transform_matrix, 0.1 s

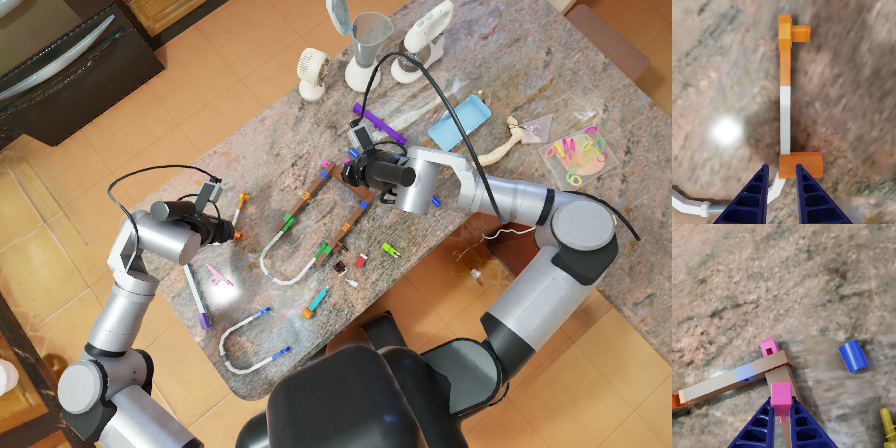R 484 -245 111, 60 23 -76, 12 -97 -20, 11. L 486 114 64, 21 -23 -95, -67 -74 3, 20. Camera 223 -84 960, 15 -7 -99, -43 -90 0
right matrix: 0.789 0.123 0.602 0.484 -0.026 -0.972 0.234 -0.245 0.614 -0.200 -0.763 0.111; gripper: 0.011
left matrix: 0.709 -0.674 0.207 0.486 -0.634 -0.738 -0.230 0.114 0.308 0.032 -0.951 0.064; gripper: 0.020

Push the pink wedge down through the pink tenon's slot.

right matrix: 0.705 0.260 0.660 0.499 0.096 -0.957 0.274 -0.231 0.703 -0.130 -0.699 0.111; gripper: 0.000
left matrix: 0.710 -0.673 0.209 0.487 -0.633 -0.739 -0.229 0.114 0.308 0.030 -0.951 0.064; gripper: 0.021
